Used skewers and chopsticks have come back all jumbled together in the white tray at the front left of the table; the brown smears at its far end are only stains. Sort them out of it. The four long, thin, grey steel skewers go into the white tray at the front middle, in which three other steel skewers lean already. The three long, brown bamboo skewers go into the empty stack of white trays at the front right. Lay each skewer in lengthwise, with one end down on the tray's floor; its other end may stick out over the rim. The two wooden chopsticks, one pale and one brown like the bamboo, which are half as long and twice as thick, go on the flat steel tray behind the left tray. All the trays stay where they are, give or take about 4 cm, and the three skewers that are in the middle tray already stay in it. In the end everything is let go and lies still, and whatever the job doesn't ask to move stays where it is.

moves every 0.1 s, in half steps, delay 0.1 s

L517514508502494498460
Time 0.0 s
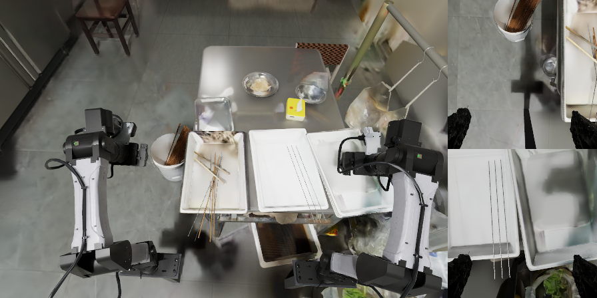C557 R601666340503589545600500494094 L424666350503589545600500494094

L534530517506486499460
L551544525510478497460
L554538530516470498467
L549528537522464499477
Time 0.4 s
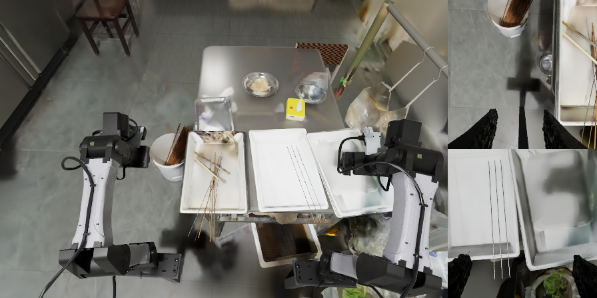C557 R601666340503589545600500494094 L432675352503591542600498497028

L547526543526458500493
L546528545527456498500
L546528545527456498500
L523510537525464497500
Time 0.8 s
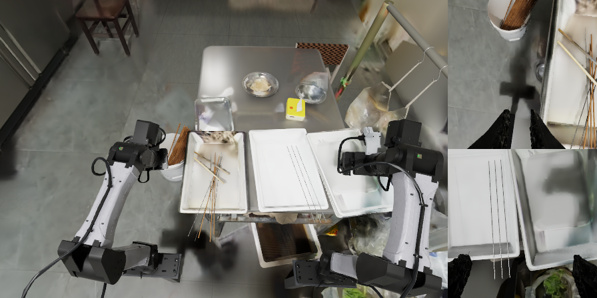C557 R601666340503589545600500494094 L443684356496588547599498510022

L525514540523464497500
L532526543520462499500
L551542543518462498500
L534534533514470500500
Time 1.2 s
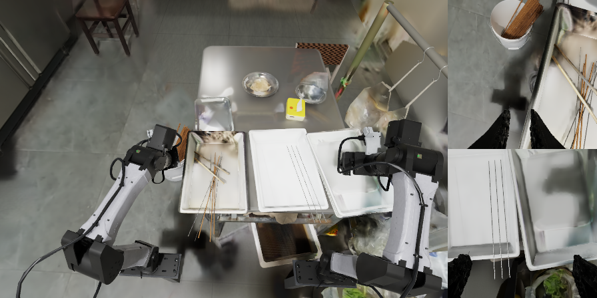C557 R601666340503589545600500494094 L450689361491585552597496523022

L530530534518466498500
L533530539520464499500
L549544541520464499500
L532536533514470500500
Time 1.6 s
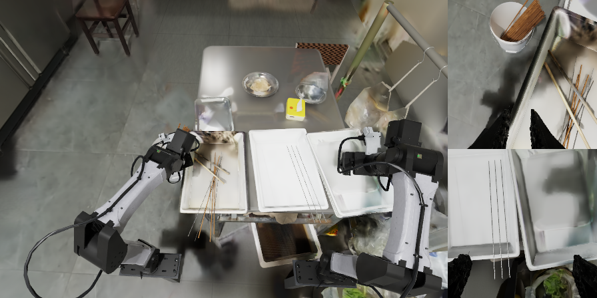C557 R601666340503589545600500494094 L458696365485582555594494534022

L530534530516468500500
L534530533520466499500
L549540537520464501500
L534526531516472500500
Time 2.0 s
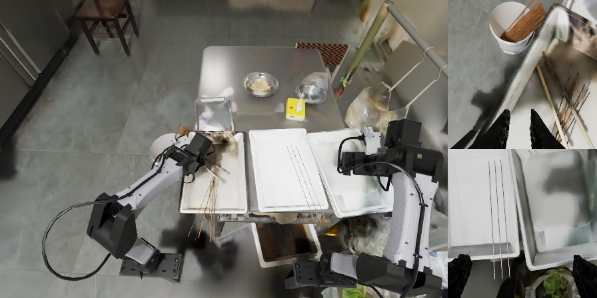C557 R601666340503589545600500494094 L465705368479580555589493545022

L532518535520470499500
L533502539523470497500
L541506540522472499500
L538512533518476500500
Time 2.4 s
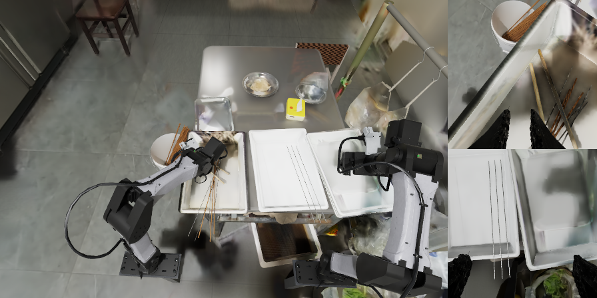C557 R601666340503589545600500494094 L471711372473578556583490554022

L523506523516478500500
L515498522516480502500
L513494520516484502500
L514496518514486504500
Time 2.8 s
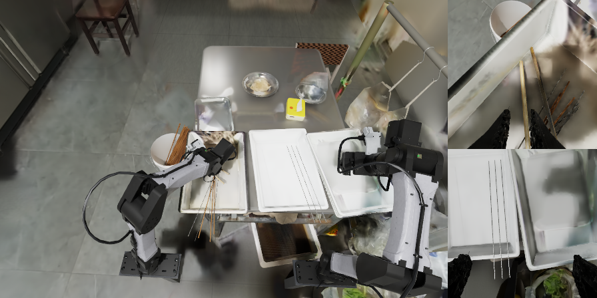C557 R601666340503589545600500494094 L475714374470577557578486560022

L512498516512488504500
L512498516509488505500
L510496516509490505500
L510498514509490505500
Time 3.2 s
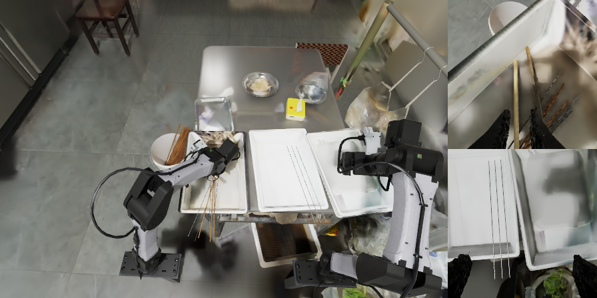C557 R601666340503589545600500494094 L477716376468576557576484563022

L503496506507492507500
L501494506507494507500
L497490506505496509500
L497490506505496509500
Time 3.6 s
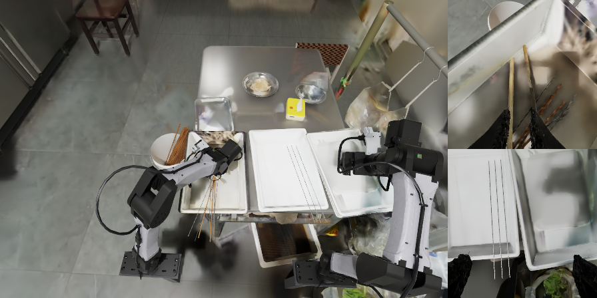C557 R601666340503589545600500494094 L478717376468575557574483565022

L497490506505496509500
L495490503505496509500
L496494501503498508500
L494496499501498506500
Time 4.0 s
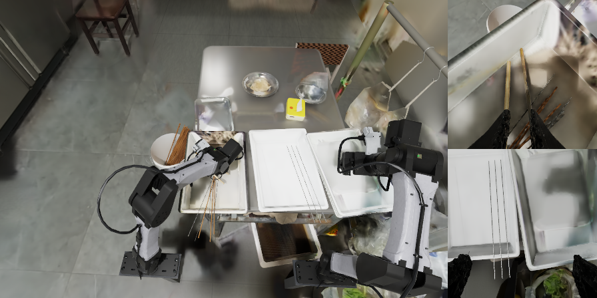C557 R601666340503589545600500494094 L479715377466573559574481565022

L494498497
L494500497
L496502497
L500502498
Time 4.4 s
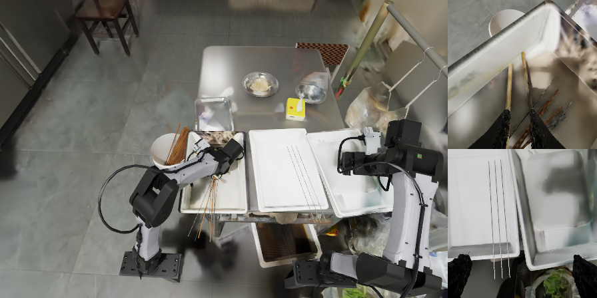C557 R601666340503589545600500494094 L478715377464572559574483565022

hold
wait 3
L503516496495502503500
L503532492491502507500
L504550488488500511500
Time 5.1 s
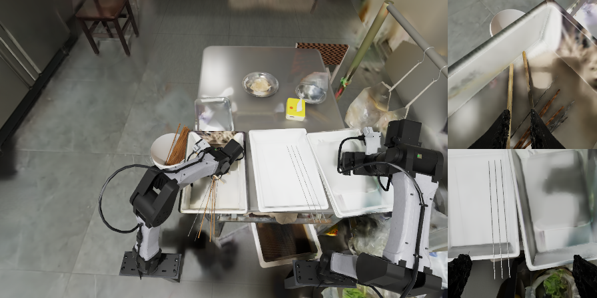C557 R601666340503589545600500494094 L478717377463573558574485566022

L500556486486500510500
L500542488491500509500
L495532491491500507500
L495528493493500505500
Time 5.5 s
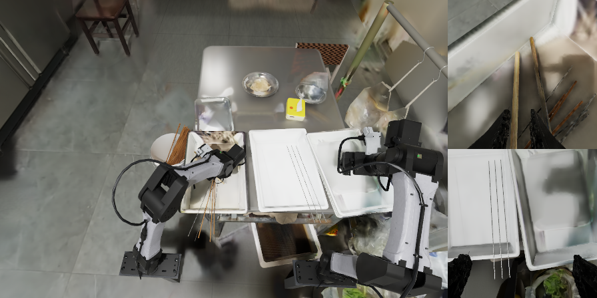C557 R601666340503589545600500494094 L479725375460574554575493566022

L493528493493500505500
L495522495495500503500
L495520495495500503500
L495520495495500503500
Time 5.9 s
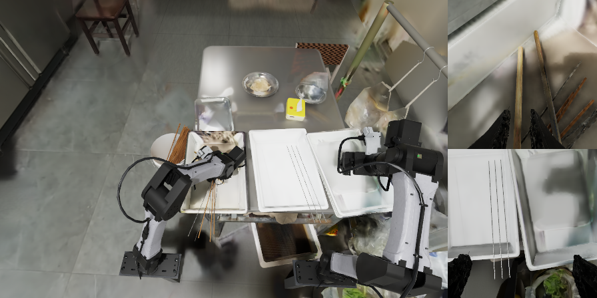C557 R601666340503589545600500494094 L478727375458574552575496566022

L495520495495500503500
L493522495494500503500
L493520495494500503500
L495518495495500503500
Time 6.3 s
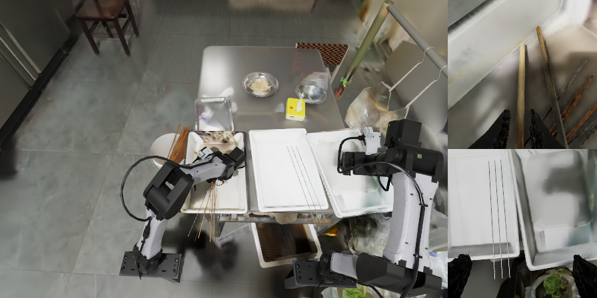C557 R601666340503589545600500494094 L478730374457575551575498566022

L495514495
L495510495
L495508495
L496508497
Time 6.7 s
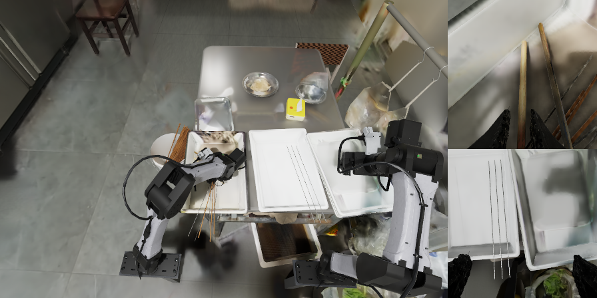C557 R601666340503589545600500494094 L478731374456574550575499566022

L497508495
L497508495
L495508495
L497508495
L497508495
L496506497
L496506497
L496506497
L496506497
L496506497
L498506498
L498504498
L500504498
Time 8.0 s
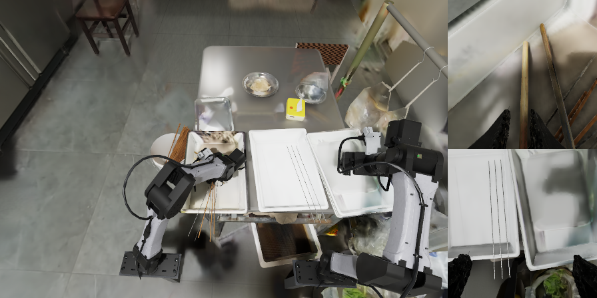C557 R601666340503589545600500494094 L477731374456574551575500566022

L500504498
L500504498
L500504498
L501504496
L503504496
L501504496
L500504498
L500504498
L500504498498500500479
L503504496498500500479
L500500498498500500494
L500500500498500500495
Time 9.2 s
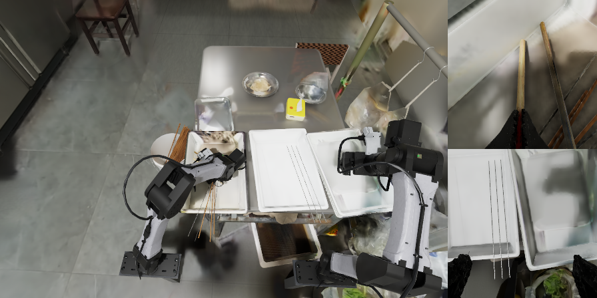C557 R601666340503589545600500494094 L478731374456574550575499566006

L498500500498500500495
L500500498498500500495
L502486500502500498495
L504474503505500495495
L501456504510500501495
L501438504513500508495
L499416506520500515495
L497392506527500524495
L498384514533500525495
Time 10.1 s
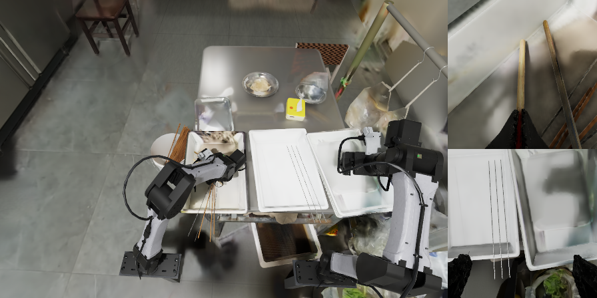C557 R601666340503589545600500494094 L477730372453573550576504565006

L497384522535498521495
L493402523532498515495
L493416521529498510495
L497426520525498506495
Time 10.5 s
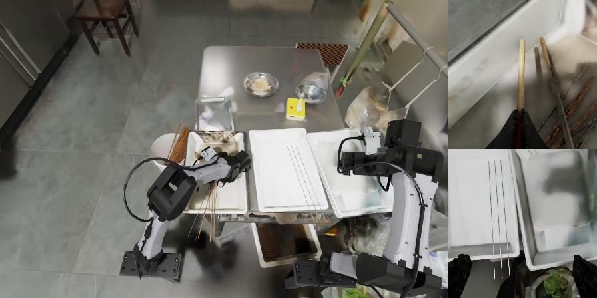C557 R601666340503589545600500494094 L477724372448567553576507565006

L499428520526498504495
L501430520526498502495
L503430521526500502495
L503434519522500501495
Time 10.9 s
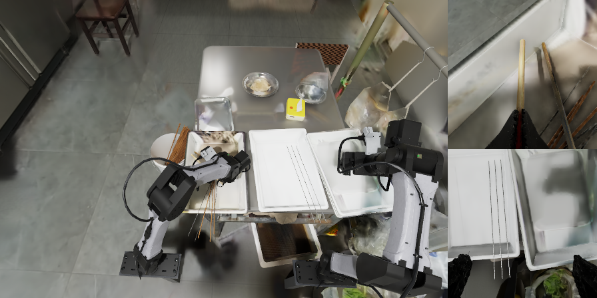C557 R601666340503589545600500494094 L477722373447564555575507565006

L502444514518500500495
L501460510514498500495
L497484504506500501495
hold
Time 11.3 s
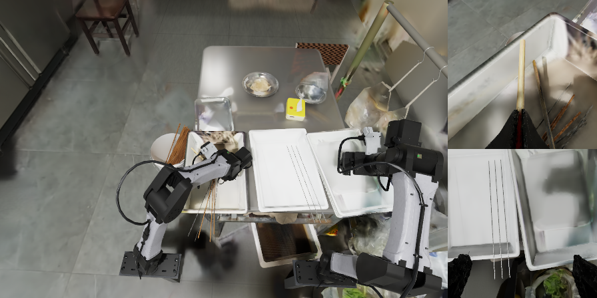C557 R601666340503589545600500494094 L477715375447559560575500566006

L498506500
L498506498
L498506498
L498506498
L498506498
L498506498
L498506498
L500504500
hold
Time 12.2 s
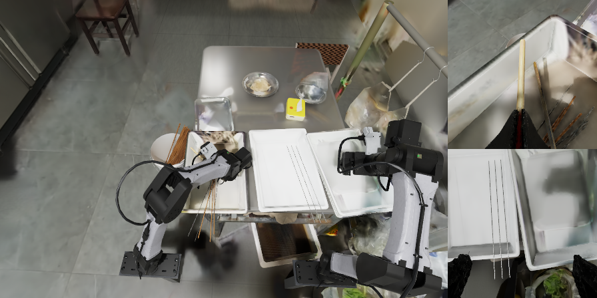C557 R601666340503589545600500494094 L477715374446559560575502566006

hold
hold
hold
L500500530502506498495
L498500560502514498495
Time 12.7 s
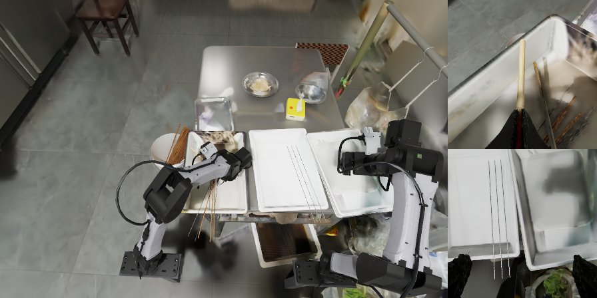C557 R601666340503589545600500494094 L478715375447559561576502565006

L499498583502520498495
L495496598502524498495
L502496603502528498495
L512498576502524498495
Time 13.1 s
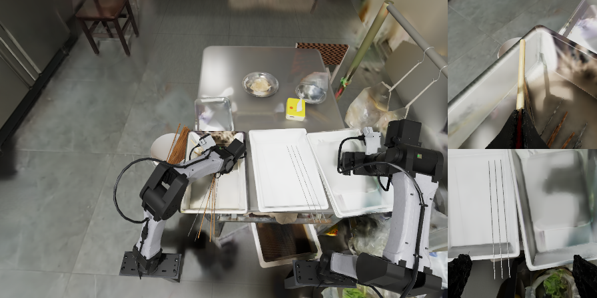C557 R601666340503589545600500494094 L475715387452559565582502558006

L516498577502526498495
L515502585502528498495
L513504599502530498495
L511508584503524496495
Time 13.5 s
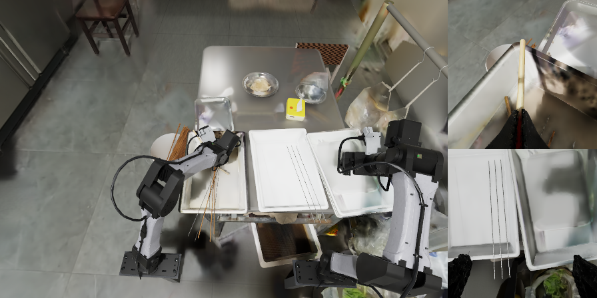C557 R601666340503589545600500494094 L474713397460558571588502548006

L516510591503524496495
L525516598503528496495
L525518612503532496495
L520520592503526496495
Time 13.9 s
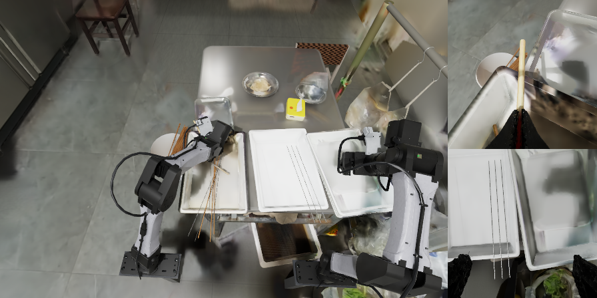C557 R601666340503589545600500494094 L474711409467557575592502539006

L517518593505526497495
L521516598505528497495
L523514612505532495495
L520516592505526495495
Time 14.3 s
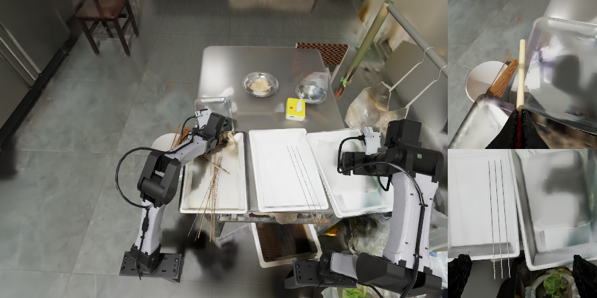C557 R601666340503589545600500494094 L473711421475557578596503529006

L518518591505526495495
L521518596503530494495
L523516610505532495495
L517522585503526494495
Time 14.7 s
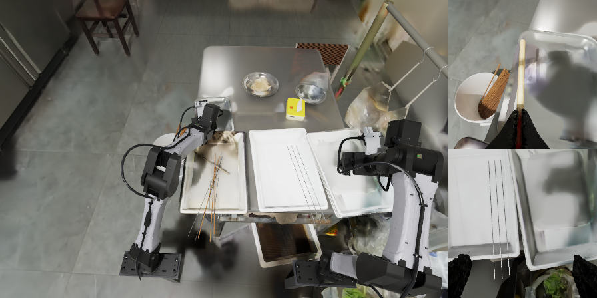C557 R601666340503589545600500494094 L473710434484555582598501519006

L511532580501528496495
L515540583498532498495
L519544597498536498495
L515576583496530497495
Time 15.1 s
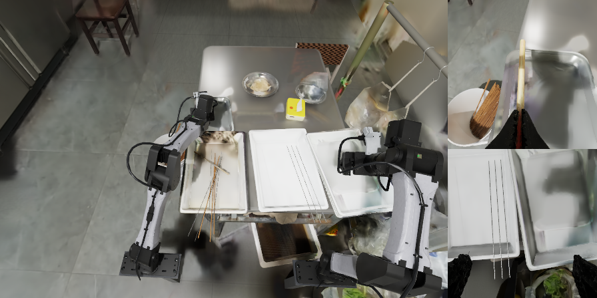C557 R601666340503589545600500494094 L473708447493552585600500508006

L514600558494522499495
L517610535492518499495
L521604525492514497495
L519584521497510495495
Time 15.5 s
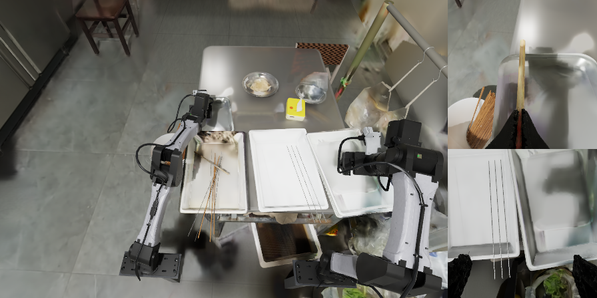C557 R601666340503589545600500494094 L472720453497555583600502503006

L520564519501508494495
L518554519503508494495
L516546518505508495495
L515546520505508493495
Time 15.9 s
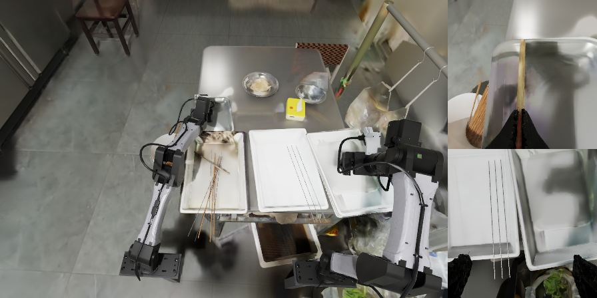C557 R601666340503589545600500494094 L472725454497557582600503502006

L517546521507506493495
L518550519505506493495
L518554517505506493495
L514554516505506493495
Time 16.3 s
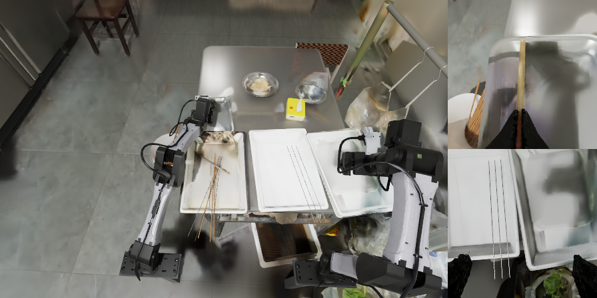C557 R601666340503589545600500494094 L473727454497557582600503501006

L514548516505506493495
L514548514505506493495
L514550512503506494495
L513554510501506494495
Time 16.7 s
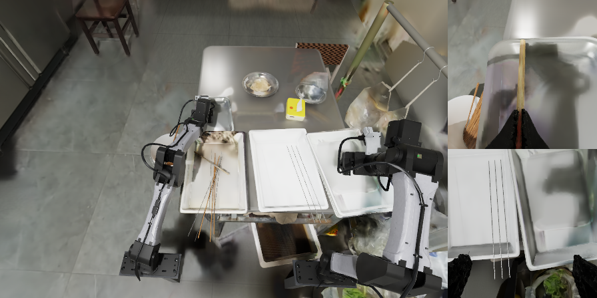C557 R601666340503589545600500494094 L473726455497555584600502502006

L511554510501506494495
L511554510501506494495
L511550508499506496495
L507532505
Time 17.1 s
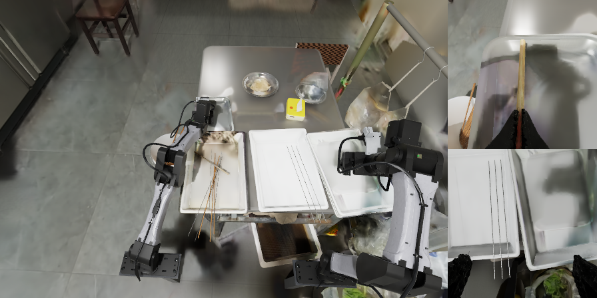C557 R601666340503589545600500494094 L474732455500555583600501500006

L505506505
L503482506
L501480506
L499480506
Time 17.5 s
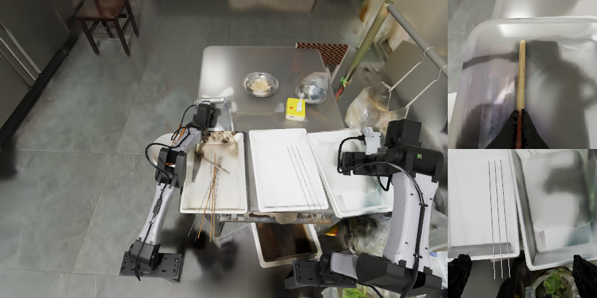C557 R601666340503589545600500494094 L475735455501556583600500498006

L499482506
L497484504
L498492502
hold
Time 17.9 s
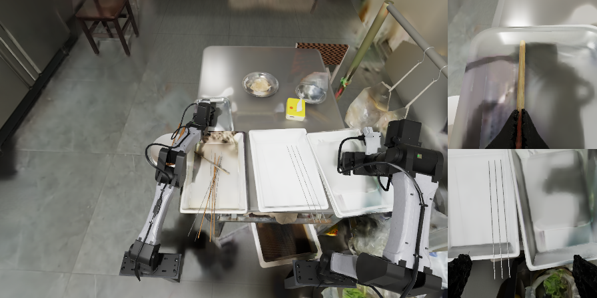C557 R601666340503589545600500494094 L475734456502555584600500498006

hold
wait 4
L498498500500498500519
L498498500500500500519
L500498498500500500514
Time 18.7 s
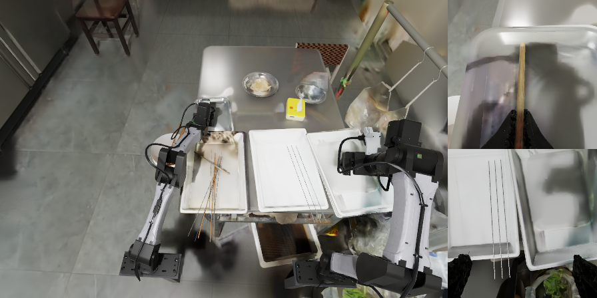C557 R601666340503589545600500494094 L475734456502555584600500498023

L500500498
hold
hold
L500484500502500498500
L502466502504500499500
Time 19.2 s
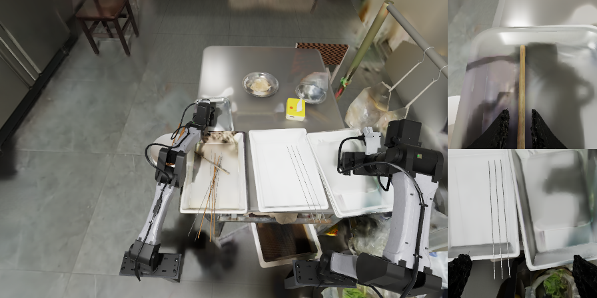C557 R601666340503589545600500494094 L475734456502555583600500498024

L501434504510500497500
L501400506515500496500
L505366491519496493500
L509336477524492489500
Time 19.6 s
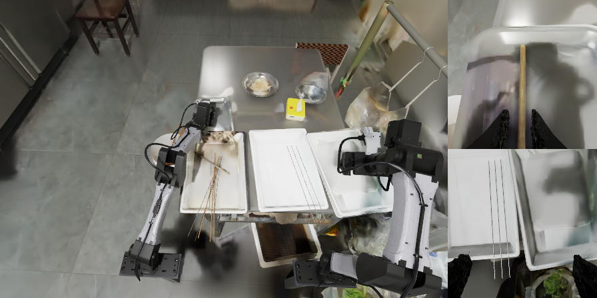C557 R601666340503589545600500494094 L475731455502555584600500498024

L511358481521492491500
L511384467518482488500
L520430442508474489500
L523466418495470489500
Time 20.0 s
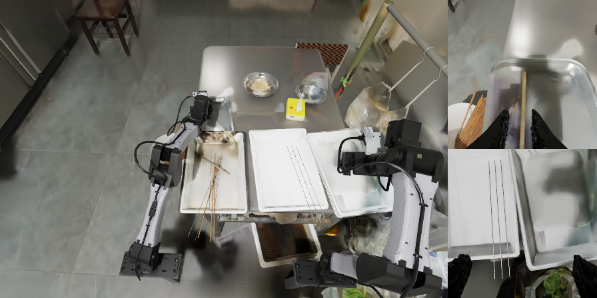C557 R601666340503589545600500494094 L474716450499550587600496504024

L528466413496468487500
L520458410498464488500
L507456406495460489500
L497460433497468492500
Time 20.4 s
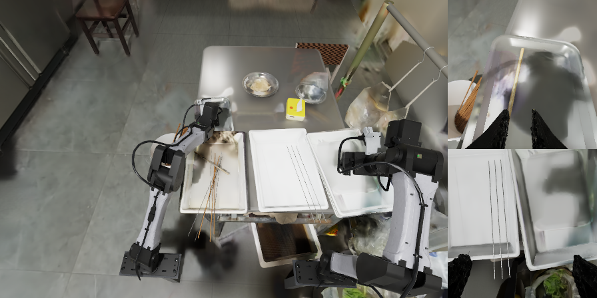C557 R601666340503589545600500494094 L480715437491554583598491516024

L496468429495468493500
L495480419493466493500
L498486399489462494500
L501480419492472497500
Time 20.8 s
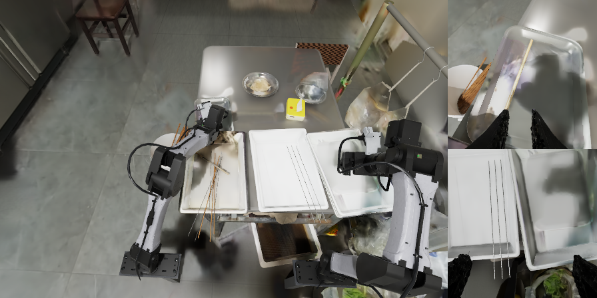C557 R601666340503589545600500494094 L481714427483558580595487530024

L501476417492470497500
L494478410490466497500
L492484396486462496500
L492484412490470499500
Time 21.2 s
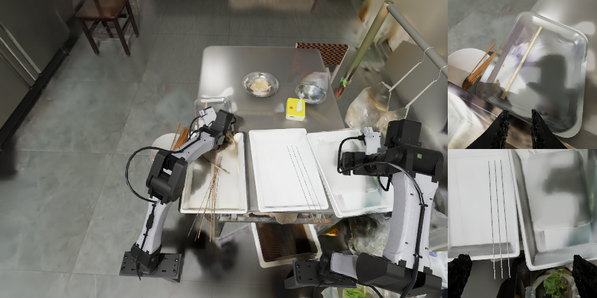C557 R601666340503589545600500494094 L484712417477562575590484541024

L490488408490470501500
L487492403488466500500
L487494389486464500500
L488488412490472503500
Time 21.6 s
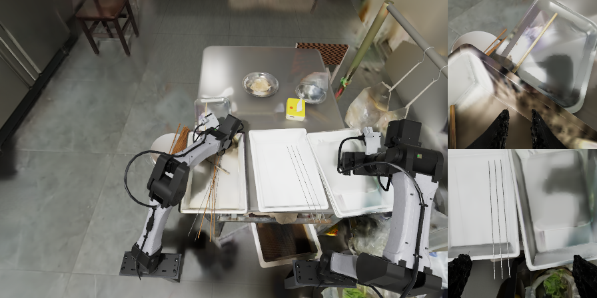C557 R601666340503589545600500494094 L486714406471568567583483553024

L488484414492472503500
L483484419494470503500
L483484419494470503500
L486480425495474503500
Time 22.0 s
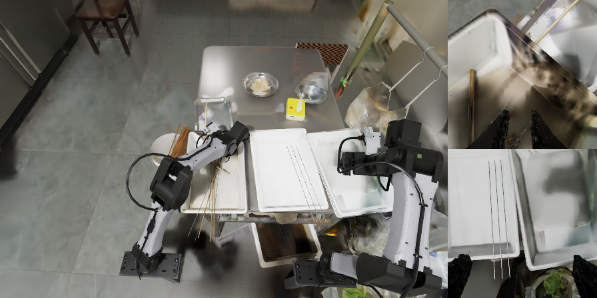C557 R601666340503589545600500494094 L487717395466572560576483563024

L486474440497480504500
L483472449499482506500
L484472455499484506500
L486472458499486508500
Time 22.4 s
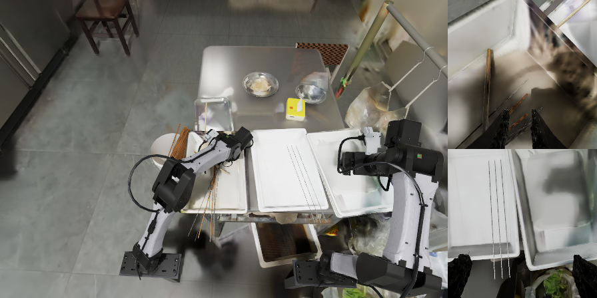C557 R601666340503589545600500494094 L488718389463575555570483569024

L487472460499490508500
L489472464499492508500
L489474464499492508500
L489474464499492508500
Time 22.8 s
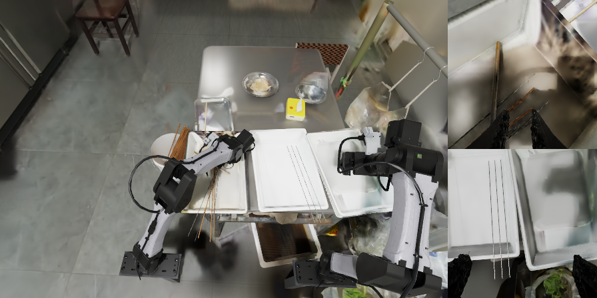C557 R601666340503589545600500494094 L488719386462575553567483572024

L488474468499494508500
L486474472499496510500
L485472476499498510500
L485472478496498512500
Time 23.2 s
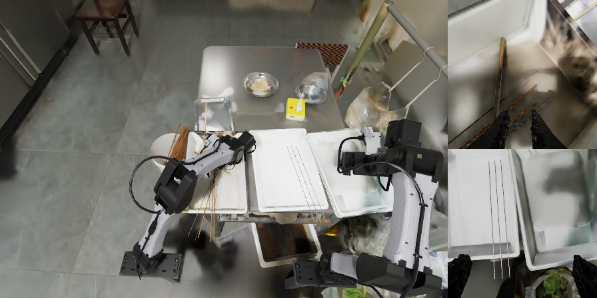C557 R601666340503589545600500494094 L488719385461576553565482574024

L485472478496498512500
L487472478498500512500
L488476482499500510500
L486478486499500508500
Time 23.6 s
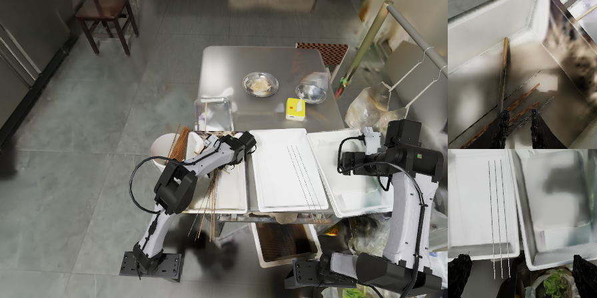C557 R601666340503589545600500494094 L488717383460576552565484574024

L487484494501500508500
L488490498
L494496501
hold
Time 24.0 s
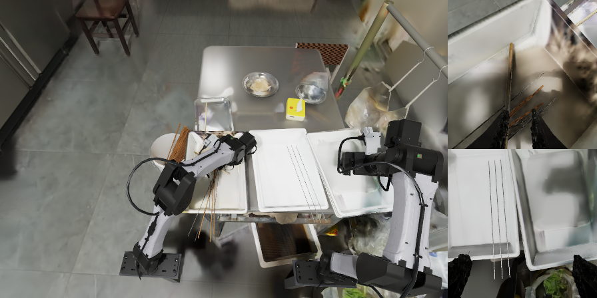C557 R601666340503589545600500494094 L487715382457574552566486574024

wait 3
L500518500496500501500
L500534498493500505500
L498554498489500509500
L497568495486500510500
L497572495486500512500
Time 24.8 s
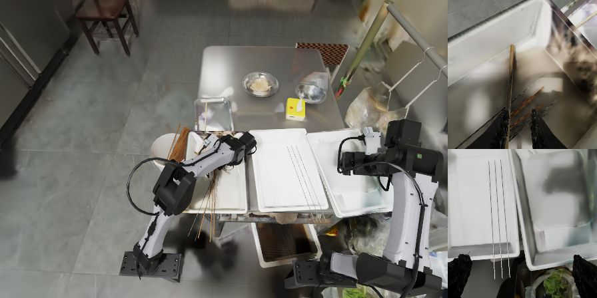C557 R601666340503589545600500494094 L486716382457574552566487574024

L495580493484500512500
L495578493484500512500
L495574493484500512500
L495568493486500510500
